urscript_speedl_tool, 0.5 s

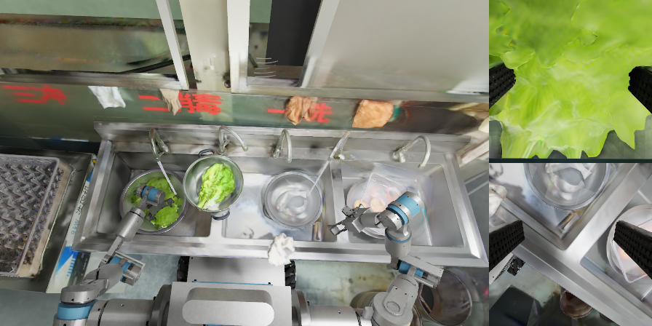R 389 1095 260, -5 97 23, 81 -10 58, 93. L -403 1501 381, 3 100 -3, 75 -1 66, 92. Camera 1277, 2 91 42, 100 -2 0

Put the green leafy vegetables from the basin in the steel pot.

speedl(in_tool([0.000, 0.000, 0.000, 0.00, 0.00, 0.00]), a=5) # right
rq_move(2) # right
speedl(in_tool([0.004, 0.001, -0.002, 0.00, 0.02, -0.01]), a=5) # left
rq_move(135) # left
